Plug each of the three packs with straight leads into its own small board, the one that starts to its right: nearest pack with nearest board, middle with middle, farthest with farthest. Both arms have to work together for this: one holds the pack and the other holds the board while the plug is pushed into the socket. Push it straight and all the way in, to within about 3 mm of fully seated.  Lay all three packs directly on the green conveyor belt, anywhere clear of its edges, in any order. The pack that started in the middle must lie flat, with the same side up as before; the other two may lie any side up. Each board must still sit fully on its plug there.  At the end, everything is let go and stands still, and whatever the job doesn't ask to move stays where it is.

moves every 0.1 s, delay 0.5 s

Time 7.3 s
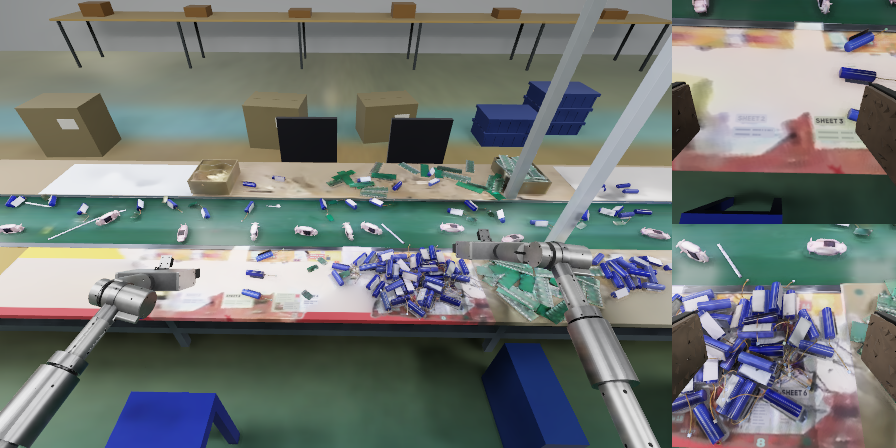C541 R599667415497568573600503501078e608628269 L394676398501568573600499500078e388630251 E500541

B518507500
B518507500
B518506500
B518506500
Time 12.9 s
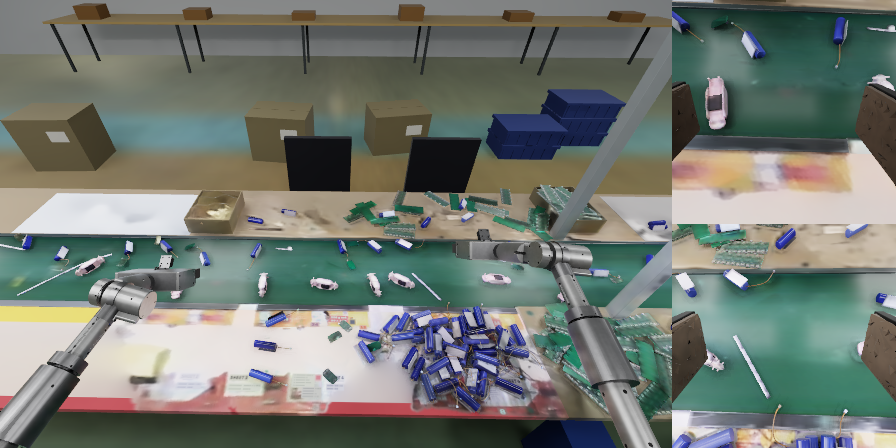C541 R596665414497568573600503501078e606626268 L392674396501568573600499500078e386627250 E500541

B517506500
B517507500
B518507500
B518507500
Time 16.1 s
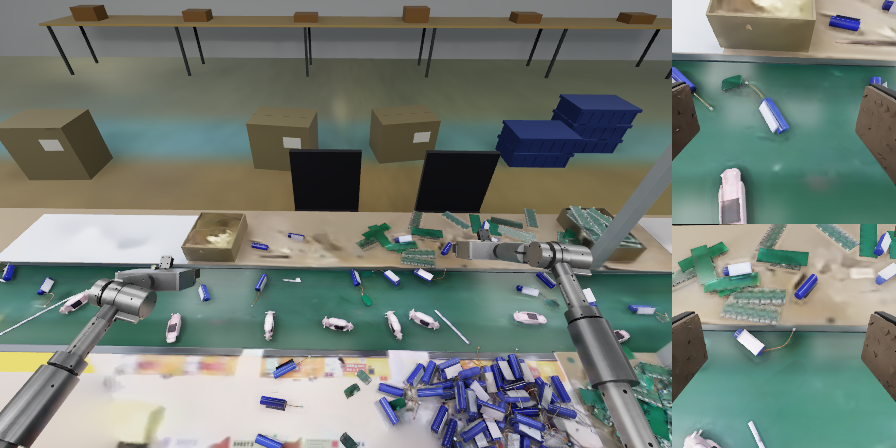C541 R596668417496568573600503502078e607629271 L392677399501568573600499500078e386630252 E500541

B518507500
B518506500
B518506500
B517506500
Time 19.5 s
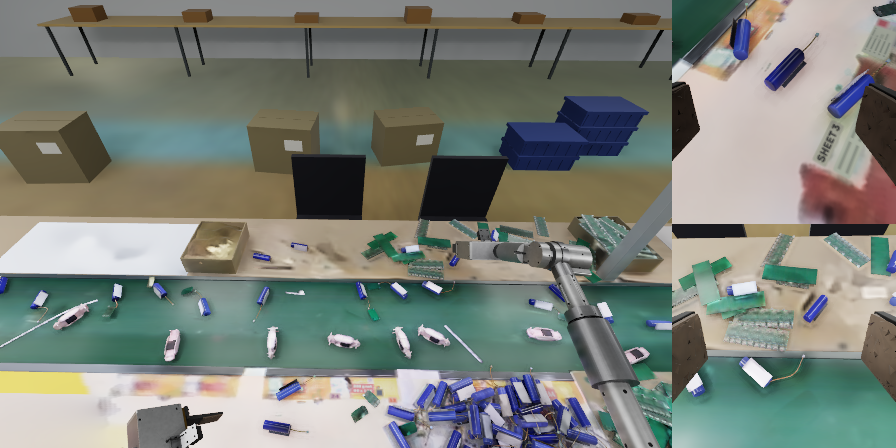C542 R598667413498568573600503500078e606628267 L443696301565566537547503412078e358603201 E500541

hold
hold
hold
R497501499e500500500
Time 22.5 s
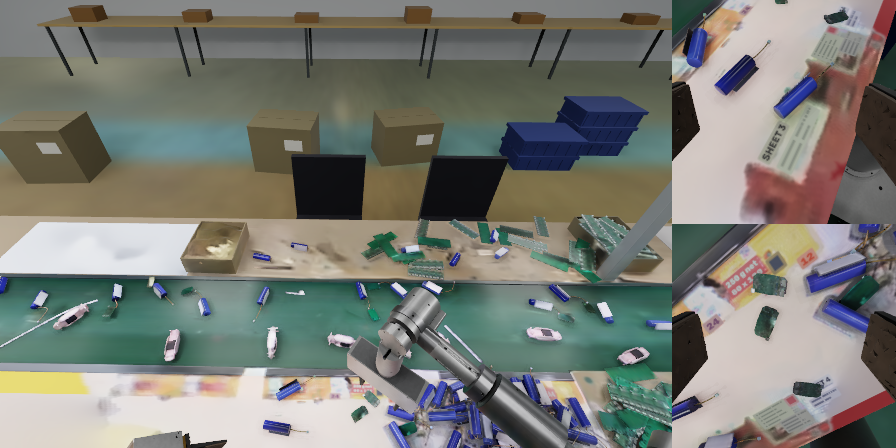C542 R526690321504599513579504439078e597631263 L448694289569564533542501409078e356598197 E500541

hold
hold
hold
R498505497499498500460 L501501500500501500465
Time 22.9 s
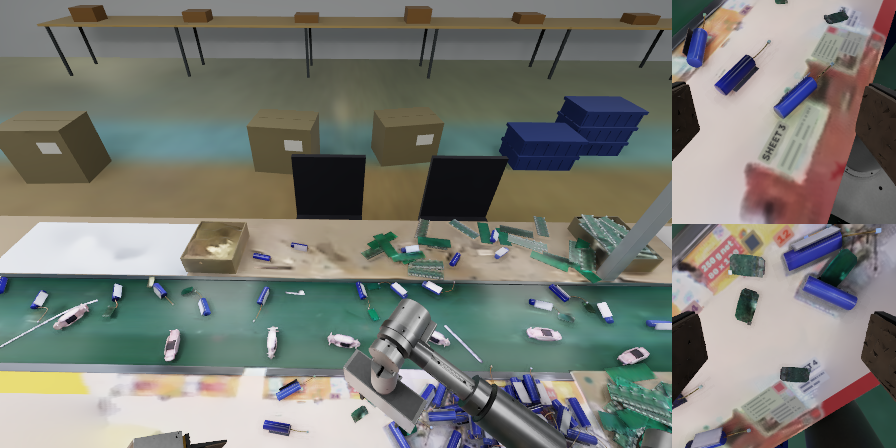C542 R526690314508599511577501436078e597631263 L448694289569564533542501409078e356598197 E500541

R496509493498496501460 L502502500500502500465
R495510492498495502478 L502502500499502500484
R496509493498495501495 L502501501500502500500
R496509493498495501500 L502502501500502500500
R495510492498495502500 L502502501500502500500
R496510492498495501500 L502501501500502500500
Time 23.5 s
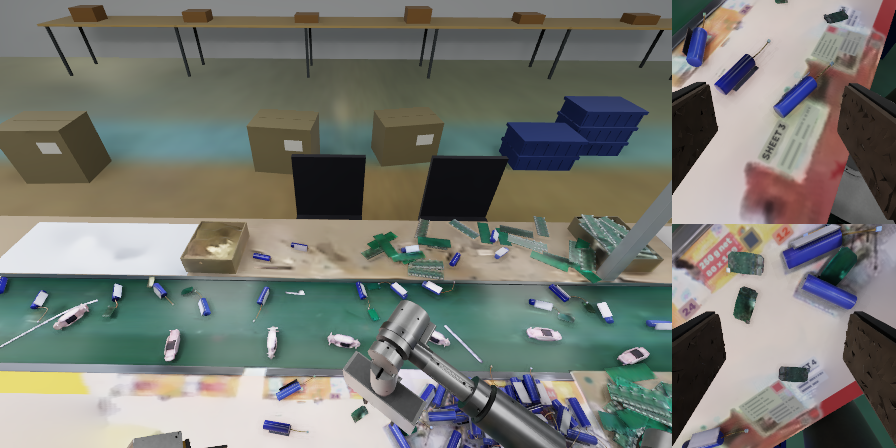C542 R525691314508599511578501438050e597631262 L448694289569564533542501409053e356598197 E500541

R496510492498494501500 L502502500500503500500
R495510492498494502500 L503502501
R497508494498496501500 L502501501
R497508494498496500500 L502502500500502500500
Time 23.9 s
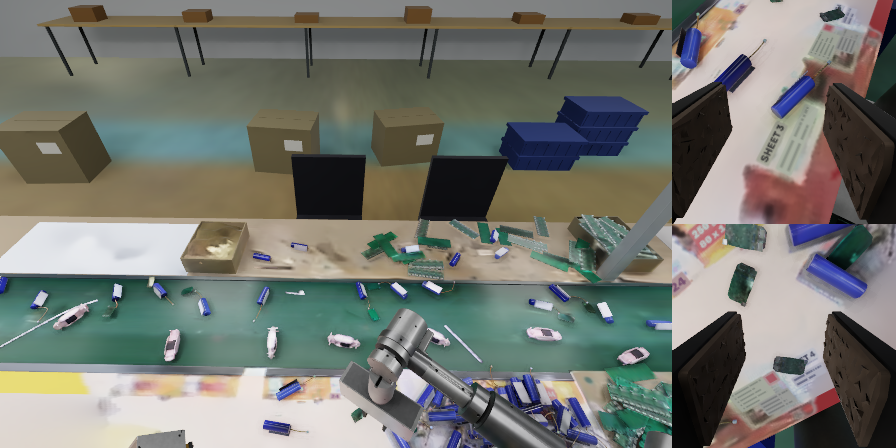C542 R523695310505600508583501444038e598631261 L448695290570565531539501408045e355599199 E500541

R496510492498495501500 L502502500500503500500
R496511491498495501500 L503502501500503500500
R496510492498494501500 L503502501500503500500
R495510492498494501500 L503502501500503500500
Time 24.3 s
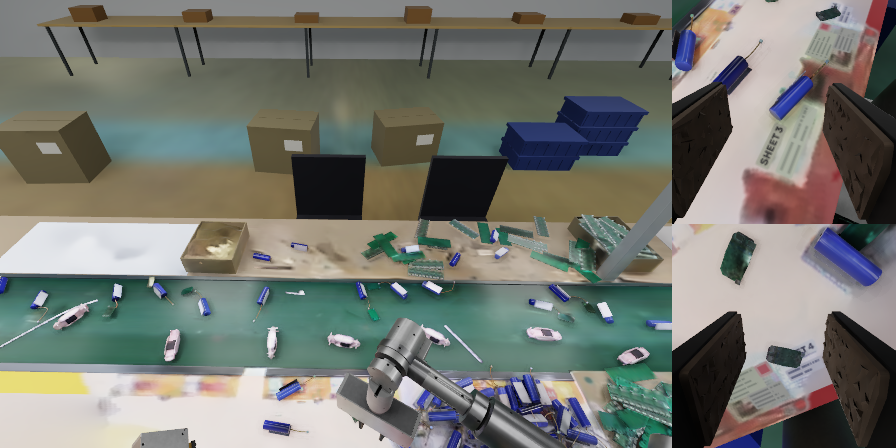C542 R521699307502600506587501451038e599631261 L449695290571565529537501407044e354600201 E500541

R496508494498496501500 L502502501
R499503497499475500500 L504503502500504500500
R500501499500453500500 L507505501500507500500
R501501501500448500500 L507505502501508500500
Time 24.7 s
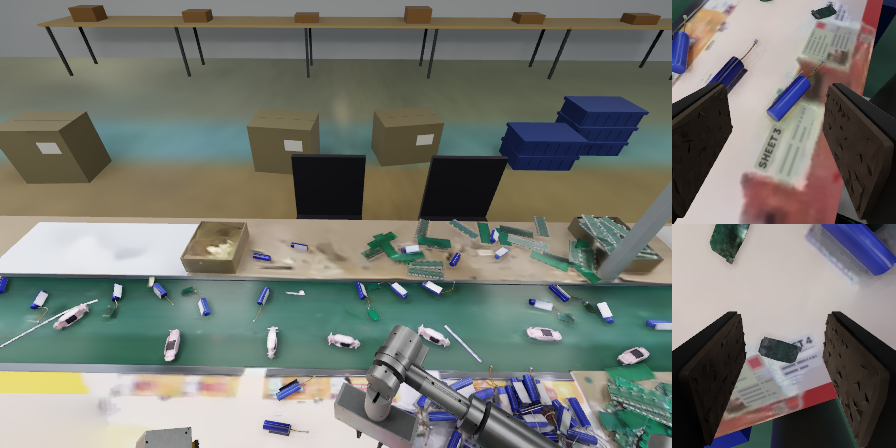C542 R519703304501600503591500458038e599631261 L450696290572565526534501406044e353601203 E500541

R500499502500448500500 L507506503501507500500
R500499502500448500500 L507506503500507500500
R500500502501448500500 L507506502500508499500
R500500502501449500500 L507505502500508499500
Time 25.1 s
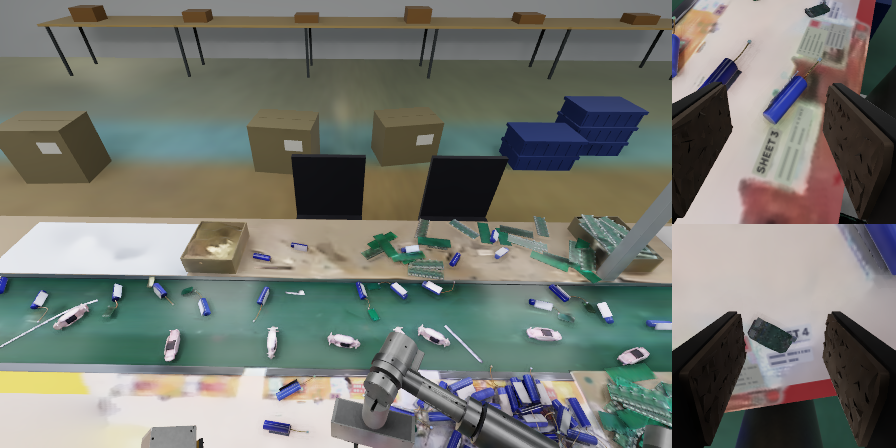C542 R518706301500600500599500487038e601631265 L452698290573565522529500404044e352603207 E500541

R501500502500448500500 L507505503500507500500
R501500502500448500500 L507506503500507500500
R500500502500449500500 L507506502500507500500
R500499503500448500500e500490518 L507506503501507500500
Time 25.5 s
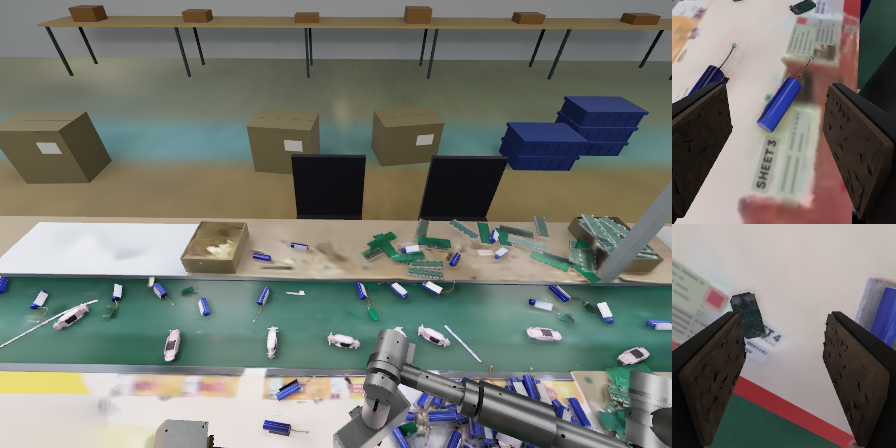C542 R518706301500600500577500564038e606626280 L454700290575564514518501402044e350607216 E500541

R500499502500448500500e500493512 L507505502501508500500
R500500500500449500500 L507505502500508500500
R500500501500448501500 L507506503500507500500
R500500502500449500500e500492512 L507506503500507500500
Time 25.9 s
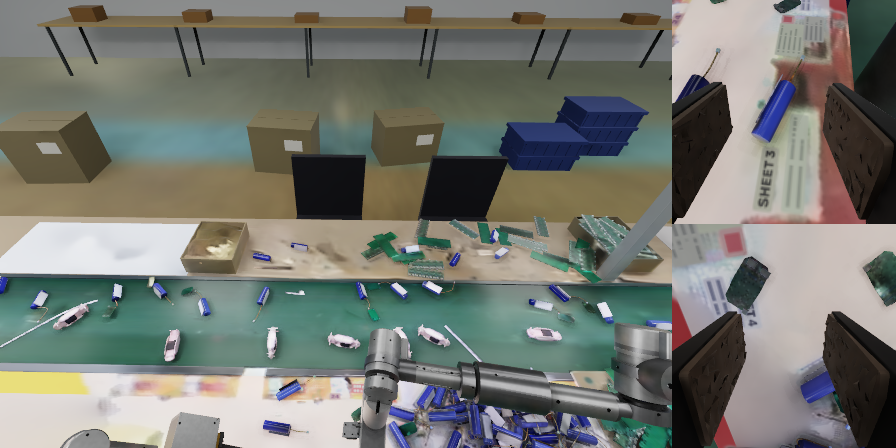C542 R518706301500600500505500600038e608620294 L457703291576564506507500400044e350610224 E500541

R501500502501449500500e499495506 L507505502500507500500
R500500499500449500500 L507505503500507500500
R500500500500448500500 L507505503500508500500
R499499502500448500500e498491510 L508505503500508500500
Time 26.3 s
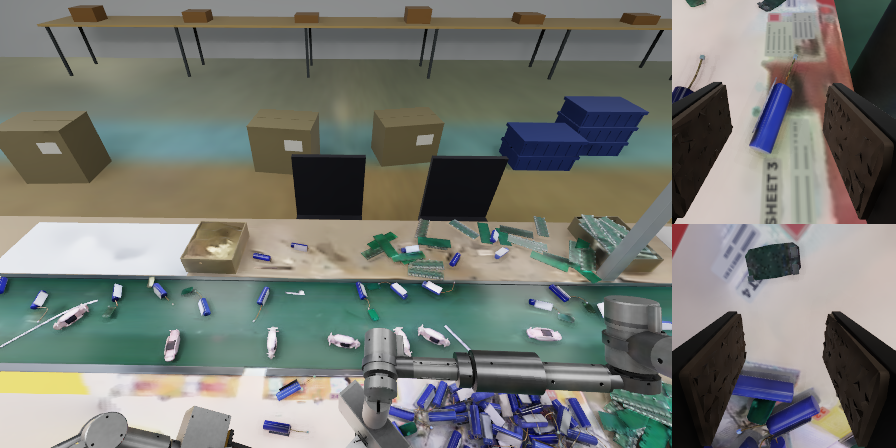C542 R518706300500600500430500572038e607615303 L460705291576565497496501400044e350613232 E500541

R500500501500448500500e499496505 L507505503501507500500
R499505497500470500500 L505503502501505500500
R497508494500491500500 L503502501
R496508493500495500500e500516482 L503502501500502500500
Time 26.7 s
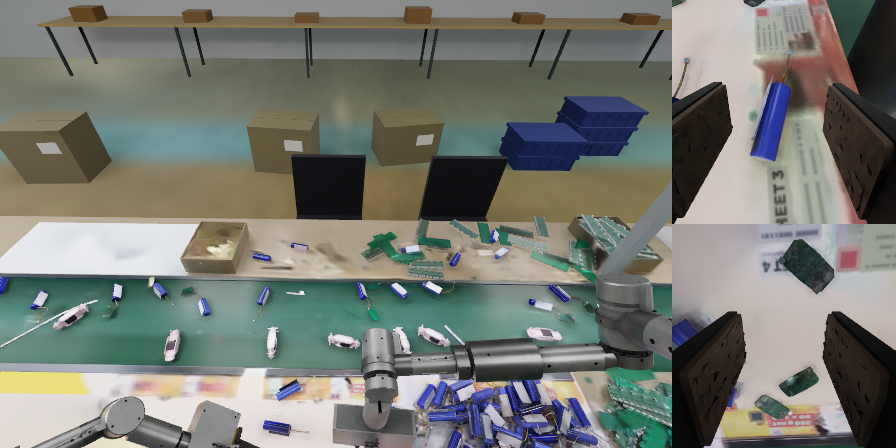C542 R518706300500600500400500499038e606610309 L462708292575565489485500401044e352615240 E500541

R496508494500496500500e502520477 L502502501500503500500
R497508492500496500500 L502501501
R497506494500497500500 L502501501
R498505496500497500500e502513482 L501501501500501500500
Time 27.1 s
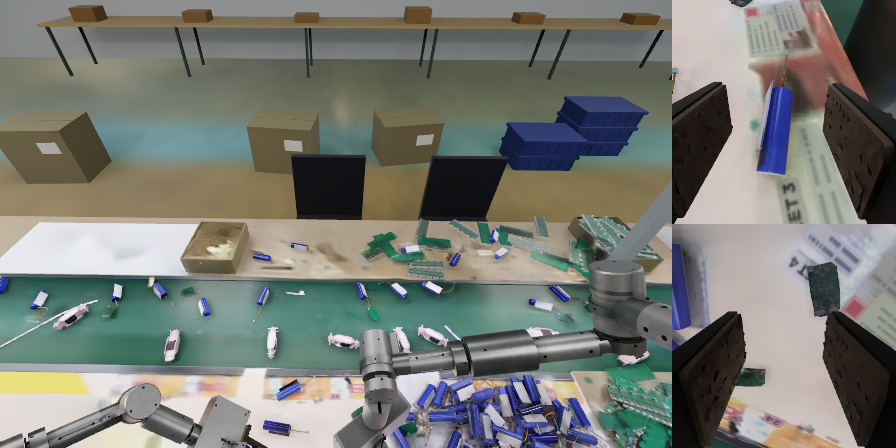C542 R518707300500600500417500444038e605608311 L464710293574565483477501403044e354617246 E500541

R498505496500497500500e503517476 L501501501
R498506494499498500500 L501500500500502500500
R498505495 L501500500
R498504497500498500500e501511481 L501501501
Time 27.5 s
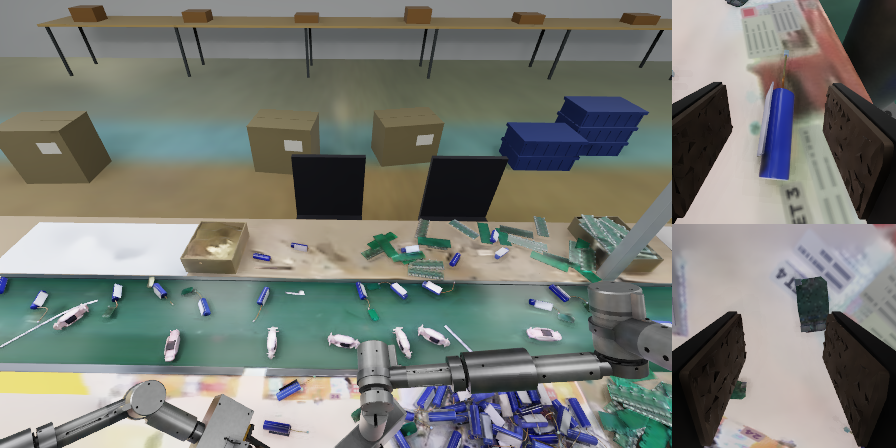C542 R516710297500600500421500438038e604613305 L465711293574565481475501403044e355618248 E500541

R498503497e502514476
R498503497500499500500 L501500501500502500500
R498504496500498500500 L501501501
R499504498500498500500e500509482 L501501500
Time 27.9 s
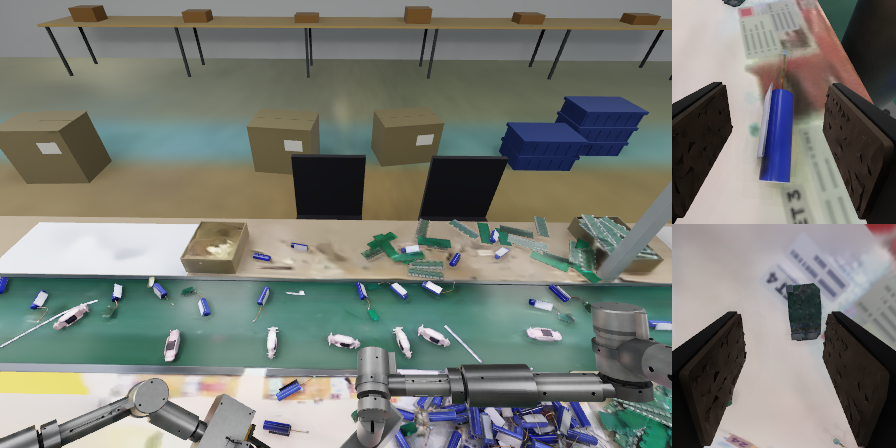C542 R516712295500600500424500435038e604618299 L466711293573565480473501404044e356618249 E500541

R499502498e501511478 L501501500
R499502496500499500500
R499503497500498501500 L501501500500502500500
R499504498500498500500 L502501500
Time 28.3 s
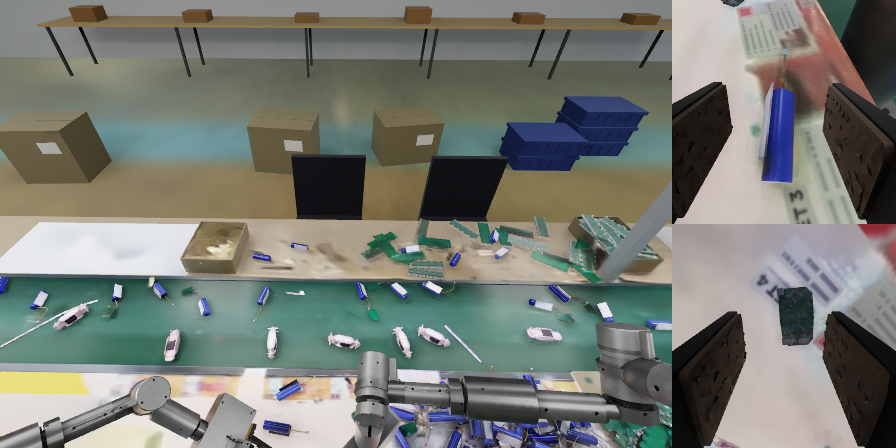C542 R515714294500600500426500433038e604621293 L466711293573565479472501404044e356619250 E500541

R498504497500498500500e497505489 L502501501
R498503497500498500500e498506488 L501502500500501500500
R499503497
hold
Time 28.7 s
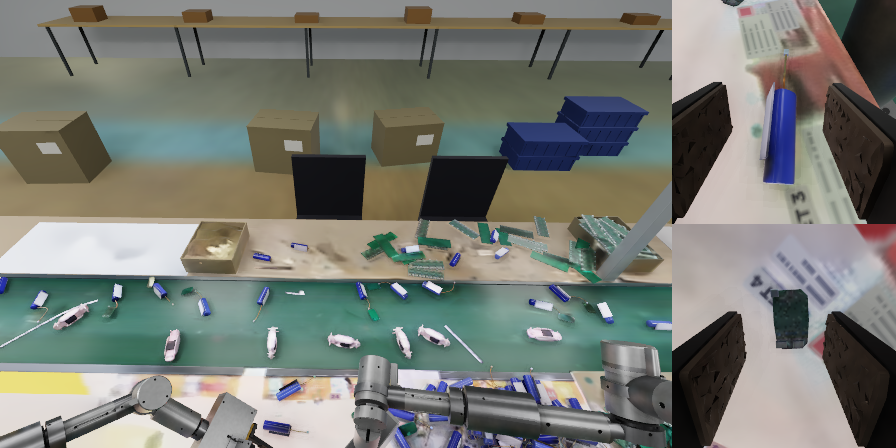C542 R514715293500600501428500431038e603624288 L466712293573565478471501404044e356619251 E500541

hold
hold
hold
R499503501500499500500 L502503499500502500500
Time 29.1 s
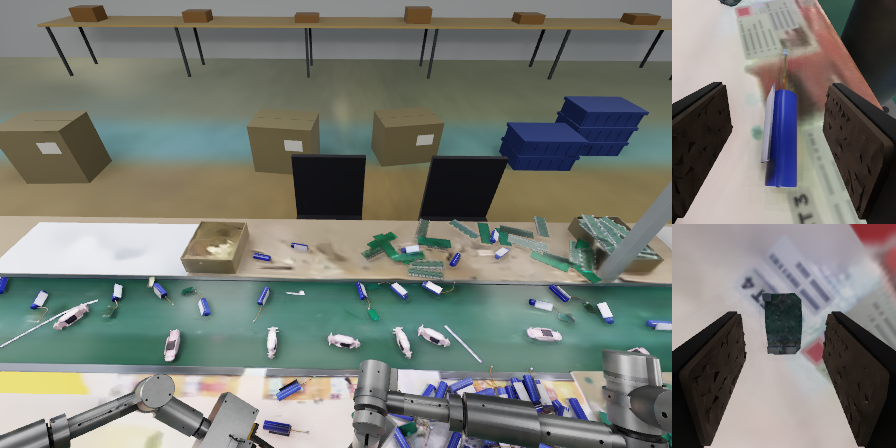C542 R514716292500600501429500429038e603625285 L467712293573565478470501405044e357619252 E500541

R499507501 L503506498
R499507501500499500500 L503507499500502500500
R499506501 L503507499
R499506501500499500500 L503505500
R499505501 L502505499500501500500
R499504500 L502503499
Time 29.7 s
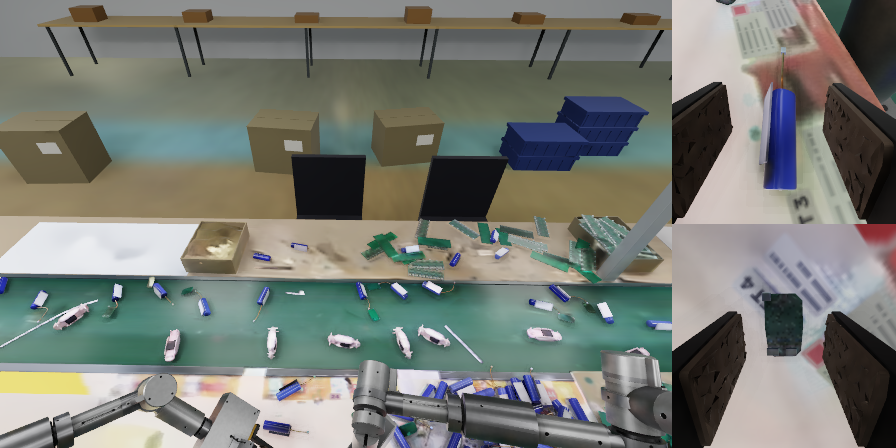C542 R513718292500600501430500429038e602625285 L467713293572565476468501405044e358619253 E500541

R500503500 L502503500
R500503500500499500500 L502504500
R500504500 L502504499
R500504500 L502504499
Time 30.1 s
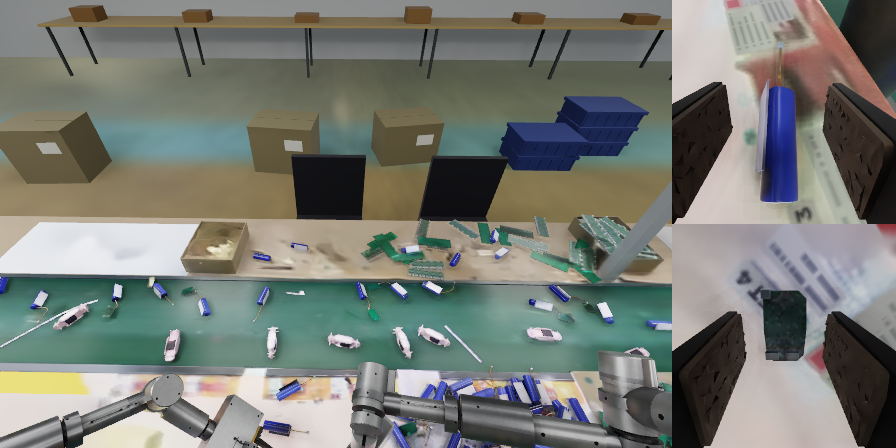C542 R513720293500600501431501428038e601625285 L468716292572565475466501406044e360620254 E500541

R500504500e500502494 L502504500
R499503499e500502494 L501503500
R500502499 L502503500
R500502500 L502504500
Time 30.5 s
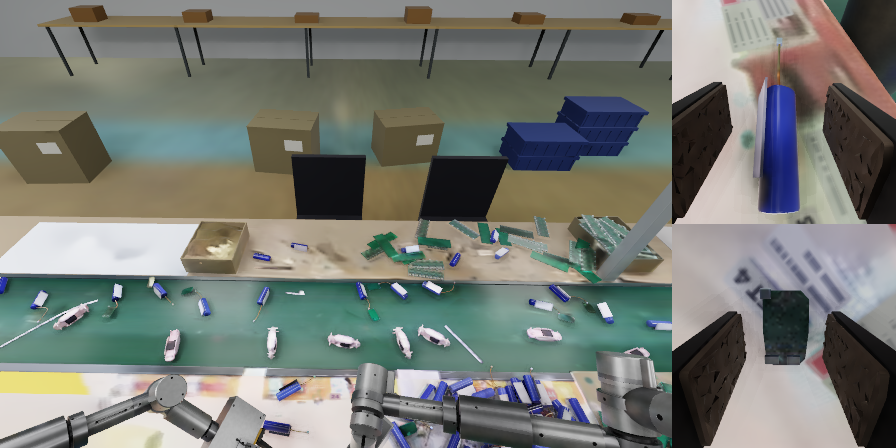C542 R513722293500600501431501427038e601625284 L469717292571565474466500406044e361621255 E500541

R500502500 L502504499
R500502500 L502504499
L502502500
R500501500500500500485 L501501500500501500460
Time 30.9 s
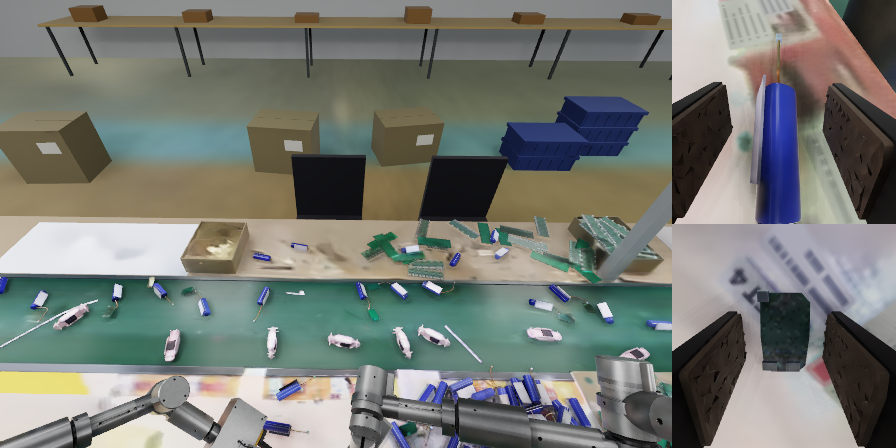C542 R513723293500600501432501427038e600626283 L469719292571565474466500406044e362621255 E500541

R500500500500500500485 L500501500500501500460
R500500500500500500495 L500500501500500500476
L500500500500500500479
L500500500500500500479
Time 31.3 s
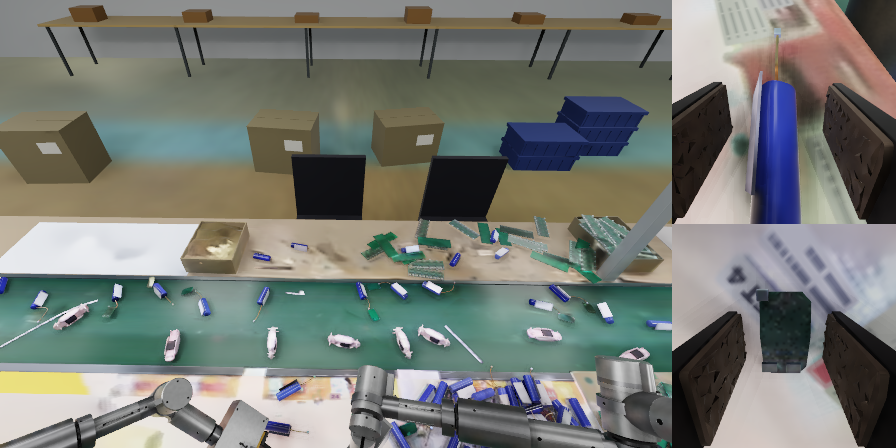C542 R513723293500600501432501427038e600626283 L470720291571565474466500406044e363622255 E500541

L500500500500500500479
hold
hold
hold
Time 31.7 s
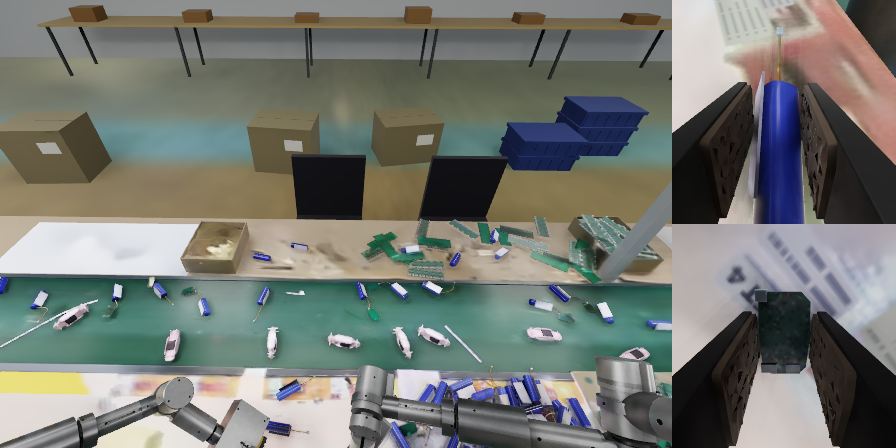C542 R513724293500600501432501427024e600626283 L470720292571565474465501406022e363622255 E500541

hold
R500495500500501500500 L500494500
R500490500500502500500 L500488500
R499488500500503501500 L501486500
R500492500 L499493500
R501492500500502500500 L500494500500497500490
R500488500500503500500 L502491501500493501490
R500486500500503500500 L502491501500493501490
R500492500 L500495500501496500490
R500498501500517500500 L501496500501493501490
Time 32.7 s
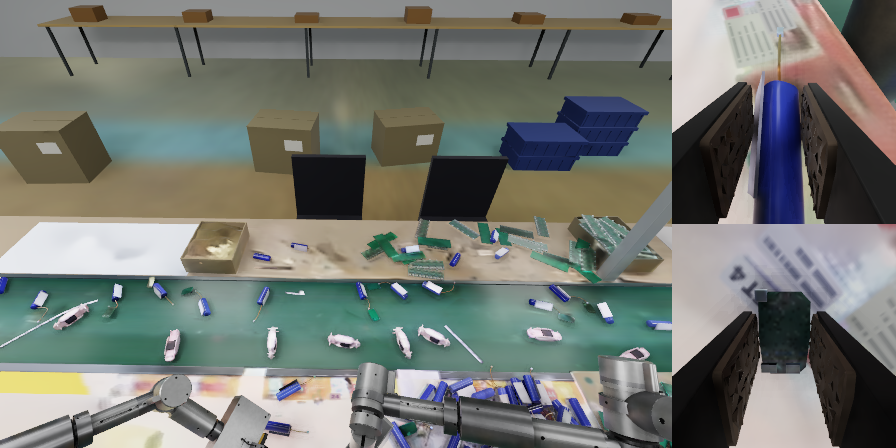C542 R512720293499600501430500429024e601626283 L472715292572565474465501406022e362621255 E500541

R500500501500534500500 L503494502500489502490
R500500499499538500500 L503494501500489501490
R500500498499538500500 L503496501501489501490
R500501498500537500500 L503497501500488502490
